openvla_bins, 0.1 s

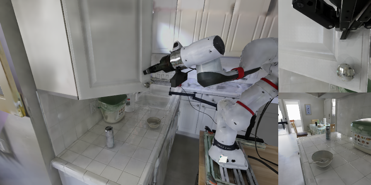R 34 -103 716, -71 18 68, 62 -30 72, 0. Camera 956, 0 -93 -37

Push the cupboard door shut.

124 124 136 128 126 127 0
